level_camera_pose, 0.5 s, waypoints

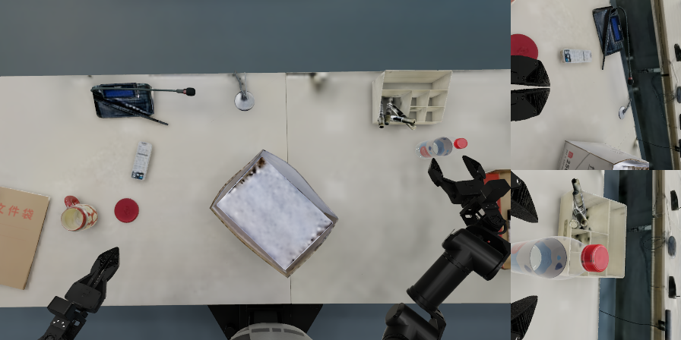R 599 1029 75, -7 57 82, 100 0 8, 92. L -414 926 -209, 31 59 75, 92 0 -38, 0. Camera 1172, -1 100 3, 100 1 0
R650757269493557582600500508092 L397731198531559575592500462000

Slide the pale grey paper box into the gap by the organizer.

R650754264493557582600501508083
